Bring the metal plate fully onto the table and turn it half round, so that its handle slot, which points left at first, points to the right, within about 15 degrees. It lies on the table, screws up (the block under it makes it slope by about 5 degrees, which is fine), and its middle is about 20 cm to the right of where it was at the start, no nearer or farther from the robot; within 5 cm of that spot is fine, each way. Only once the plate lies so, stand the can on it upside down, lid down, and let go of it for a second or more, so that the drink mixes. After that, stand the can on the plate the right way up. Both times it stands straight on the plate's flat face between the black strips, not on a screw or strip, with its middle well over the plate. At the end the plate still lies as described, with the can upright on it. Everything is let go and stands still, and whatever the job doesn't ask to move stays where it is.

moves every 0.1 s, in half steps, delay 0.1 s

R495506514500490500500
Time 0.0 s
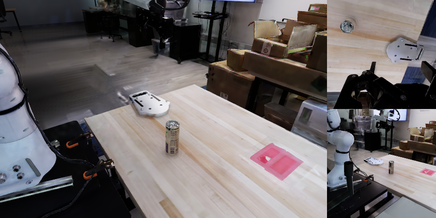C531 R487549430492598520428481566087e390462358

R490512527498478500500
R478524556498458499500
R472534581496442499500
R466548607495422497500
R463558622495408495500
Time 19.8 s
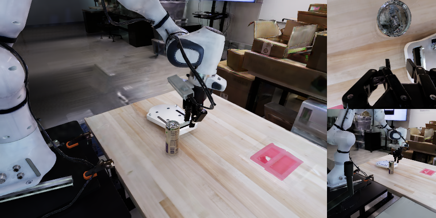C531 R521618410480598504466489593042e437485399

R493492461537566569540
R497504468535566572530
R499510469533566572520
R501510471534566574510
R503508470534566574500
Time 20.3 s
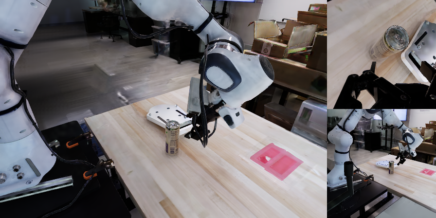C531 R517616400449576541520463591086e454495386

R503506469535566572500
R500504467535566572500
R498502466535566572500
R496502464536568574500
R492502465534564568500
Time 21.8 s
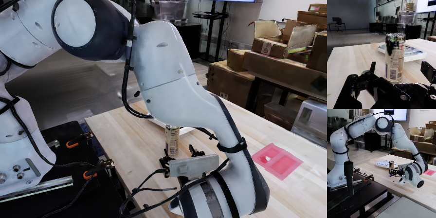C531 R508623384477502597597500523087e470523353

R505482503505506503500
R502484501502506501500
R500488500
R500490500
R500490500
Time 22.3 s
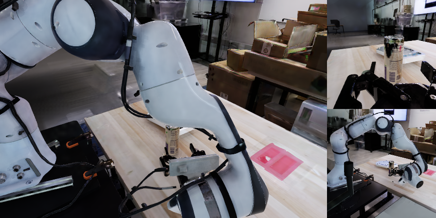C531 R508622384479500598598500521087e470523353

R502494500
hold
hold
R500506500
R500506500
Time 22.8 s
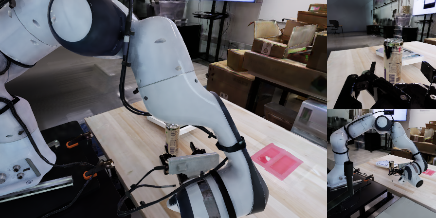C531 R509620384480500598598500520087e469521352

R500506500
R500506500
R500506500
R500506500
R500506500
R500504500
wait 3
R498504509
R495506515
R491508533
R488510546
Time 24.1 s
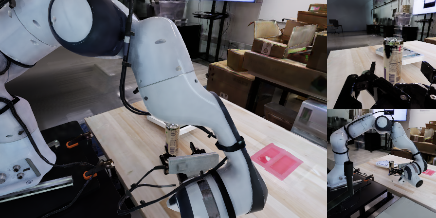C531 R509621385480500598598500520087e469521353

R485510565
R482508580
R481504585
R480498583
R484494570
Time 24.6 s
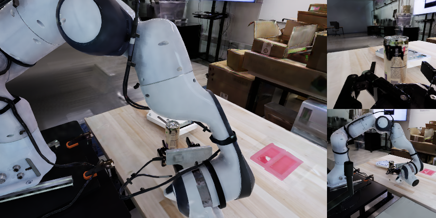C531 R506624397480499598598502521087e470521357

R486492555
R488492538499502494500
R492494527499502494500
R495494515501502494500
R496496509501502494500
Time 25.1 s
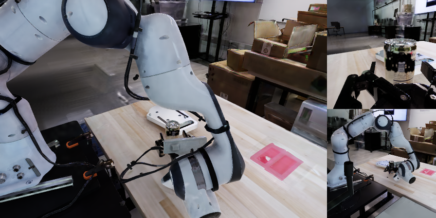C531 R504624406479499598598503521087e469519362

R497496505498502492460
R499496504498502492460
R499496504498502492460
R499494504501502494460
R499496502499502494460
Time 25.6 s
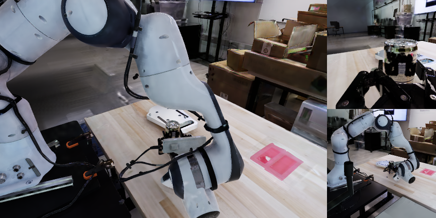C531 R504623407479499598598502521058e469518362

R499496502499502496460
R498496500500500498460
R500496498500500498460
hold
R501496498
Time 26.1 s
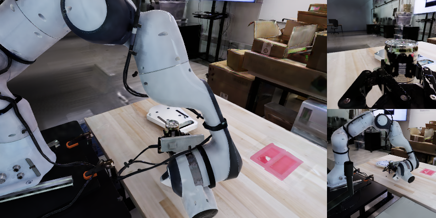C531 R504623407480500598598500520054e469517363

R501496498
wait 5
R500486500
R500476500
R500464500
R498454500
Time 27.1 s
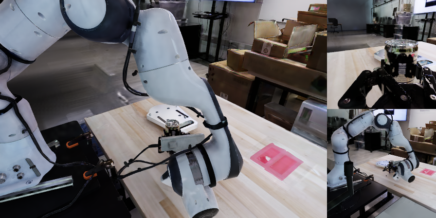C531 R504622407480501598598499520054e468516363

R496448501506498480490
R494446499511498458490
R491448506515496433490
R489452513517494416490
R488462527518488403490
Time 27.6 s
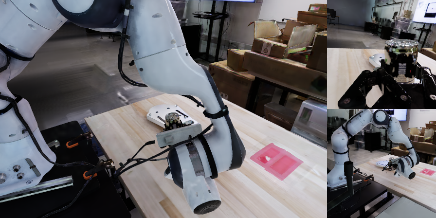C531 R505614408481500598595476518054e466510363

R487468540518484395490
R487482557519480387490
R486494565519478380490
R488502573522474374490
R489506576525470371490
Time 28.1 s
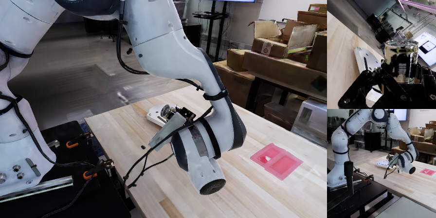C531 R505608416475501597556418516054e464505365

R494508579529468368490
R498510581532464367490
R503510582537462368490
R505510581539460370490
R508510578542460373490
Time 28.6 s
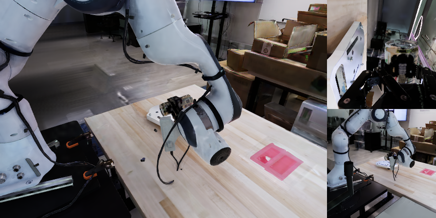C531 R503608433462508592476403498054e463503371

R510512576545460376490
R510520570546460382490
R511526565548462388490
R513538556548464396490
R514548550547464405490
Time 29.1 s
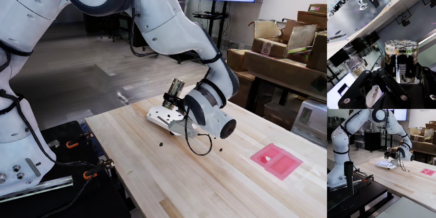C531 R503607448451515586422449464054e462504376

R515558538541470421490
R517562527536474434490
R518560514525482457490
R518558506514488474490
R519548502507492484490
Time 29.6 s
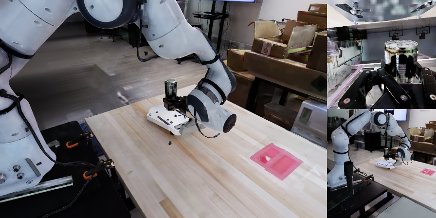C531 R502614454446518582416494446054e465510378

R516540500504494489490
R516530500502496491490e516532482
R515522501503496493490e514526482
R515516501503496493490
R516512496503496495490
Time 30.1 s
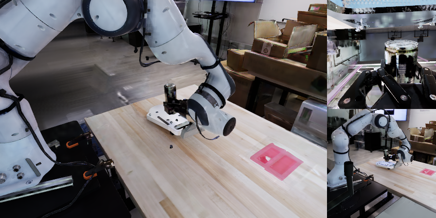C531 R502618455445519582417497445054e466513378

R518512496503496495490
R516514496503498495490
R516512496
R510510498
R504506499
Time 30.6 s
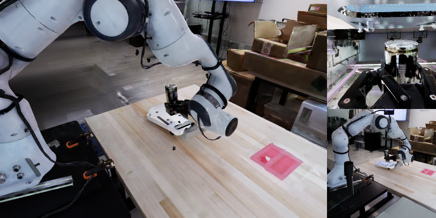C531 R504619454445519581417499444054e467515377

hold
hold
R497498503
R498498500
hold
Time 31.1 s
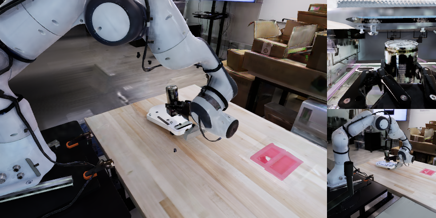C531 R505620454445519581417500444054e468517376

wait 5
R498504499
R498510499
R498520499
R498528499
R498532499
R500532500
R502528500e509526488
R504524501e509524486
R505514503
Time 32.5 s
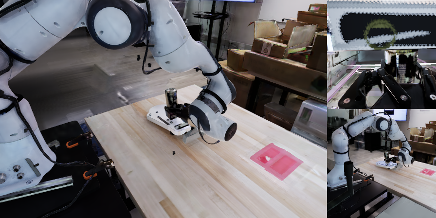C531 R504624454445520581417499444054e468518376

R507506503
R509502502502502501533
R509502502502502501533
R507502503502502501533
R506504501502500501525
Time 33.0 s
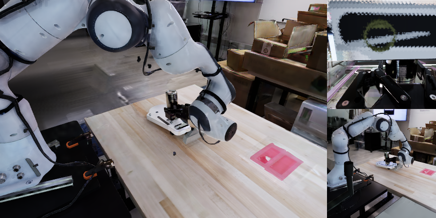C531 R504624454444520581418500443067e469519375

R502510500500500502515
R500510500499500502505
R498508500
hold
hold
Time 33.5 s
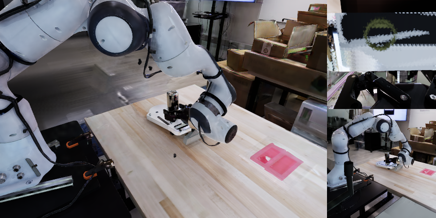C531 R504625454445519581417500444087e469521374

hold
hold
hold
hold
hold
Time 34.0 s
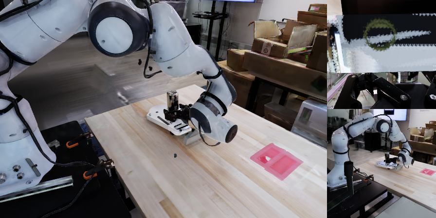C531 R505625454444519581418500443087e469521374

hold
hold
hold
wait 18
R502500501502500500460
R502500500502500500460
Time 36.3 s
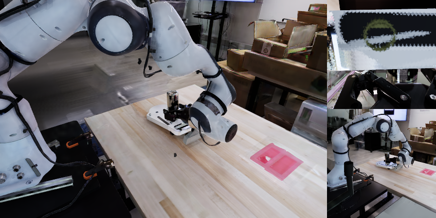C531 R504625454444519581418499443085e469520375

R502500500502500500460
R502500500502500500460
R502500500502500500460
R502500500502500500460
R502500500502500500460
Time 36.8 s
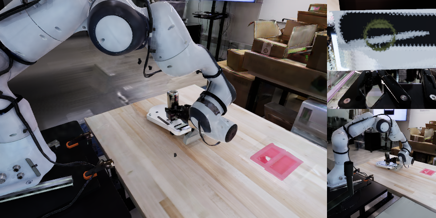C531 R504625454444519581418499443054e469520375

R502500500502500500460
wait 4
R502486500
R502470500
R502452500500502502490
R500434500499502504490
R498420500484506528490
R494412501471512552490
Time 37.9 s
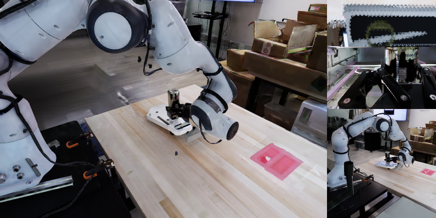C531 R505623454444520581418499443054e469518375

R492414502458516576490e480444492
R490418502449520590490
R491432504444522602490
R491442504439524609490
R493456504435524616490
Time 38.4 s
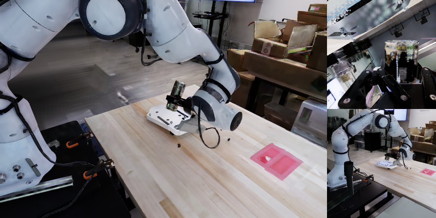C531 R505612454443518580426447459054e467513374

R493466506432524621490
R494472510431522625490
R495476512430520630490
R495478514428518632490
R497482513428516632490
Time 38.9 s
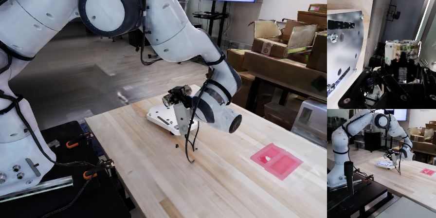C531 R505609453443512581482402502054e466512376

R499484513430514630490
R503486512432512629490
R505488511433508625490
R507490513436506622490
R509494512439504615490
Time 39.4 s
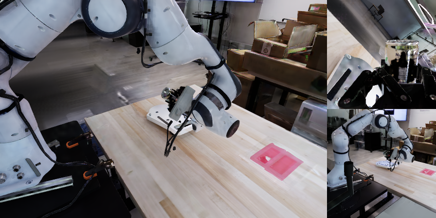C531 R503609453443506582555428543054e467514377

R510498514441504608490
R509502512448502594490
R507504513456502584490
R507504513473500558490
R507504513484500539490
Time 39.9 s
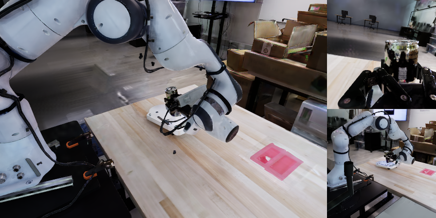C531 R504611454443502582581487556054e468518379

R509502510493500524490
R509498510498502517490
R509492510499502513490
R507488511501502512490
R507486511501500512490
